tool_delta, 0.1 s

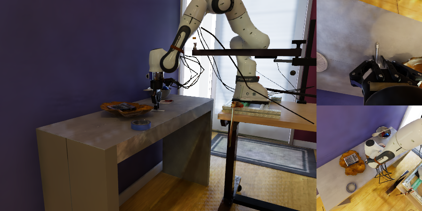R -8 309 1353, 1 100 1, -30 1 -95, 26. Camera 336, 0 22 98, 100 -1 0

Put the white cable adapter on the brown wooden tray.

R495502516500500500501
